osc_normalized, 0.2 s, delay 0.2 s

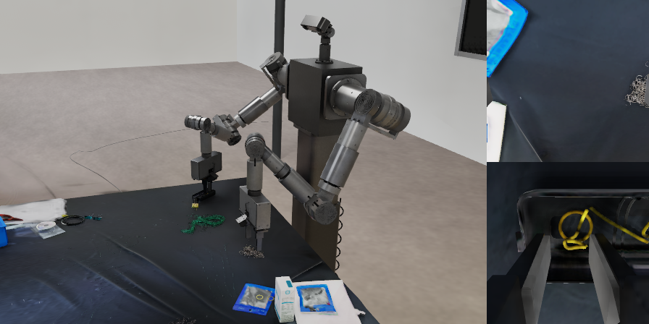R 426 -209 30, -1 -1 -100, 85 53 -1, 21. L 458 429 121, 2 3 -100, 1 -100 -3, 80. Camera 946 1677 872, -32 -88 -34, -94 34 0

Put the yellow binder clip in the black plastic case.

[0.084, 0.096, 0.052, -0.009, 0.005, -0.322, 0.29, 0.000, 0.000, 0.000, 0.000, 0.000, 0.000, -1.00]
